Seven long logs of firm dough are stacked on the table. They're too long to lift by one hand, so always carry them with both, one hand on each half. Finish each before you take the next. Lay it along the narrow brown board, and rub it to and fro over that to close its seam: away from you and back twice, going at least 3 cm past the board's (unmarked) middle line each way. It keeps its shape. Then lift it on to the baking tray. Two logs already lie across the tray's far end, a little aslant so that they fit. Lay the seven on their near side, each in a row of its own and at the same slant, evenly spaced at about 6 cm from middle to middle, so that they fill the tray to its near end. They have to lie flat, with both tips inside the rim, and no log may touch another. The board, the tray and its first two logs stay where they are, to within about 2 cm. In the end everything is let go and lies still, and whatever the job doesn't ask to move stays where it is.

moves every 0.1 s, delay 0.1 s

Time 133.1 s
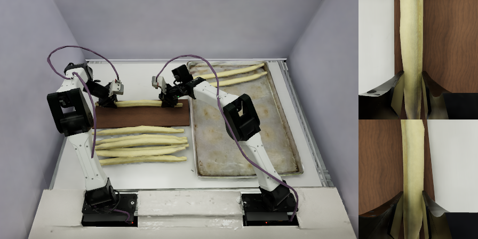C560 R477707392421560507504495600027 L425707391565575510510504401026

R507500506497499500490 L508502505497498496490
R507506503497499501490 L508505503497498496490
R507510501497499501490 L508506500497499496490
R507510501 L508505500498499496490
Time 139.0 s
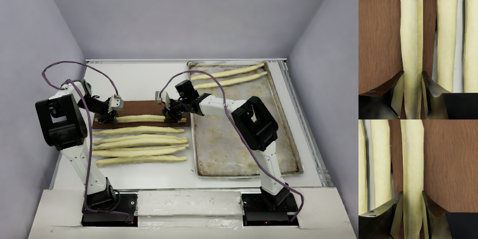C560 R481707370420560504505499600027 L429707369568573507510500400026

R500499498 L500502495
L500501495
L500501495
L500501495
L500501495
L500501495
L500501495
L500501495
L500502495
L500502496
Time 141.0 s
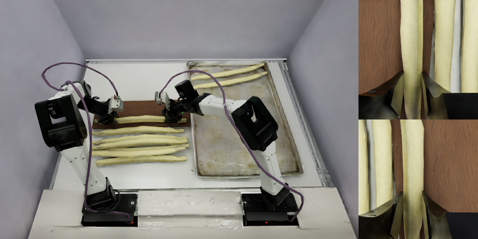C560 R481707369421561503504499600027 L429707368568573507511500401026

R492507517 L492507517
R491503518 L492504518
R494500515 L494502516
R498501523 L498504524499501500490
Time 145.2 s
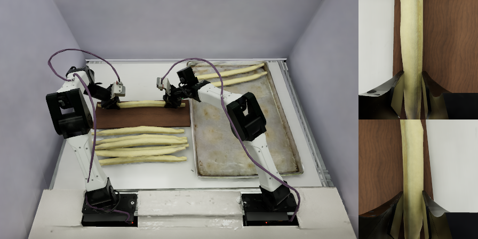C560 R481707389418557509504491599027 L429707388568572513511507401026

R502502434489500496490 L502501432490501500490
R503502444490500496490 L503501442491500501490
R503502453490500496490 L503500451491500501490
R503504466491500497490 L503502464492500501490
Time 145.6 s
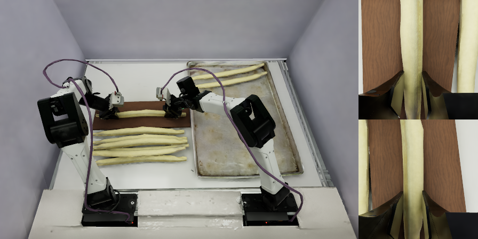C560 R481707376419558508504492600027 L429707375568572512511506401026

R504505473492500497490 L503504473493501501490
R503513477492500497490 L503511477492501500490
R503521479491500496490 L503517478492501500490
R500520484491500496490 L500517483492500500490
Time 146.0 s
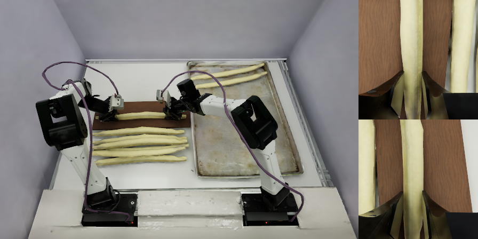C560 R481707374418557508504492600027 L429707373568572512511506401026

R497520489491500496490 L496516488492500500490
R493519496491500496490 L493516495492500500490
R490519502491500496490 L490516501492500500490
R490518503493500496490 L490515502494501501490
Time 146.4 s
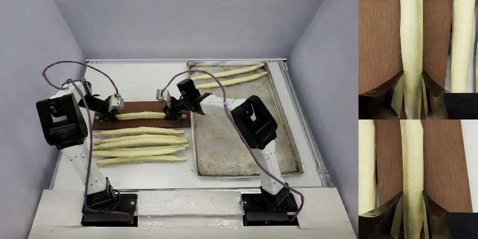C560 R481707375418557507504494600027 L429707373568572510511504401026

R491517501495500496490 L492514499496501501490
R496503494496500496490 L497502493497501502490
R500490489497500497490 L500491488498501502490
R500488488497500497490 L501490488498501502490
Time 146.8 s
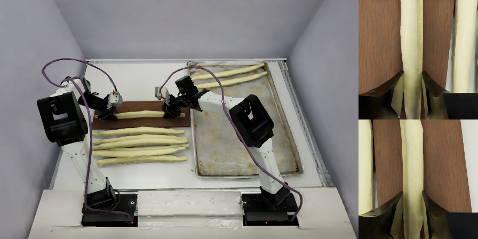C560 R480707376419558505504497600027 L428707374569572508512500401026

R501486487497500497490 L501488487498501502490
R501490487497500497490 L501491487498501502490
R501493487497500497490 L500494487498501502490
R501494487497500497490 L500495487498501502490
R501496487497500497490 L500497487498501502490
R501499487497500497490 L500499487498501502490
R501499487497500497490 L500498487498501502490
R501498487497500497490 L501498487498501502490
R501498487497500497490 L501498487498501502490
R501499487497500497490 L501498487498501502490
R501498487497500497490 L500498487498501502490
R501498487497501497490 L500498488498501502490
R501498487496501497490 L500499489497502502490
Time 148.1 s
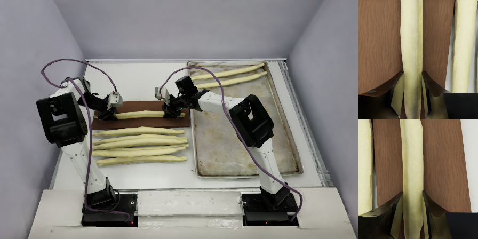C560 R480707376419558505503496600027 L428707374569572510512501401026

R501499489496501497490 L500498491497502502490
R502499493497501498490 L500498495
R502499496 L500498497
R502499499 L501498499
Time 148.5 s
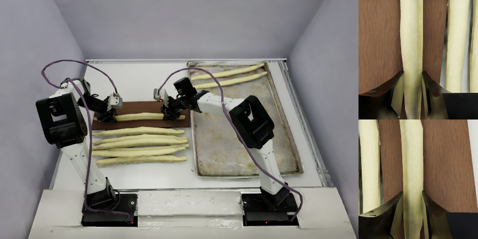C560 R480707373420560504504499600027 L428707371568573507511499401026

R502499501 L501498501
R502499502 L501498503
R502499503 L501498503
R502499503 L501498503
R502499503 L501498503
R502499503 L500498503
R502499503 L500498503
R501499502 L500498503
L500498503
L500498503
R500507501 L500505503
R500514501 L500512503
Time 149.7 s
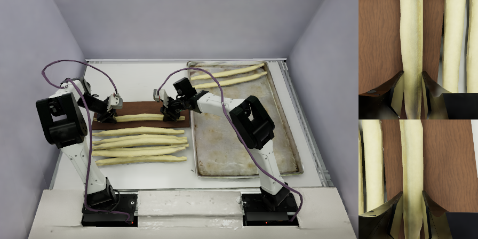C560 R480707372421561503504500600027 L428707370567574506511497401026

R499515501 L500512503
R499515501 L500513503
R499515501 L500513503
R498515503 L499513506
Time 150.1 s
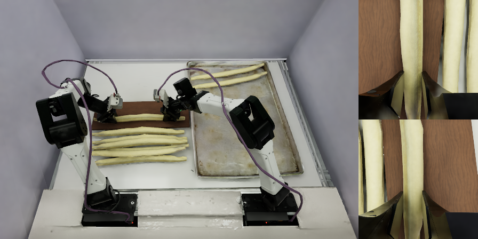C560 R480707372420560503504500600027 L428707370567574505511497401026

R498515506 L499513508
R497514509 L497513512
R495514513 L496512515502500499490
R495514512 L496512515
R495514514 L496512516
R495514513 L497513515
R496514513 L497512514
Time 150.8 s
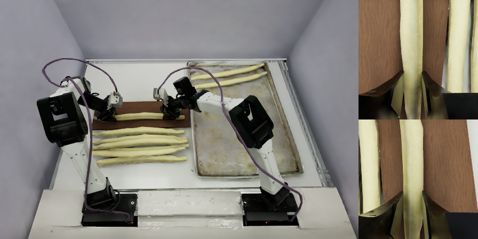C560 R479707374420560504505500600027 L427707372567574505510498401026

R496512514 L497511515
R496510514501498500490 L497509515
R496510512 L497509514
R497512510 L498511511
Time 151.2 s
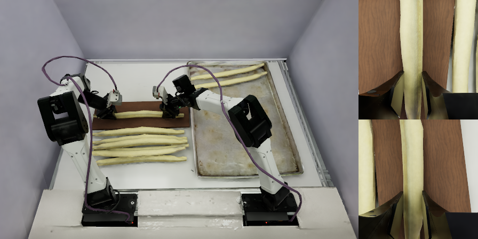C560 R479706376420560504505499600027 L426706375567574506510498401026

R497514507 L499513508
R497515506 L499514507
R497515506 L499514507
R497515506 L499514507
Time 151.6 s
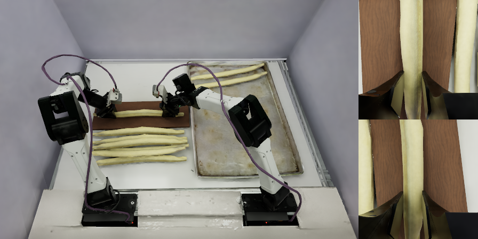C560 R479706377420560505505499600027 L426706375567574506510499401026

R497514505 L499513506
R498509503 L499507505
R498509502 L499507505
R498509502 L499507504
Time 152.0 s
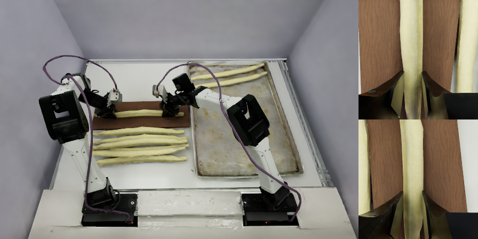C560 R479707378420560503504500600027 L426707376567574505511497401026

R498509502 L500507503
R498508502 L500507503
R498508502 L500507503
R498508502 L500506503
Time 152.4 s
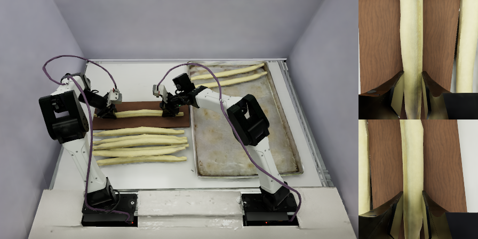C560 R479707378420560503504501600027 L426707376568573505511497401026

R498508502 L500506503
R498508502 L500506503
R498508501 L500506503
R498508502 L500506503
R498508502 L500506503
R499508502 L500506503
R499508502502500499514 L500506503502500501514
R499508502502500499510 L500506503502500501511
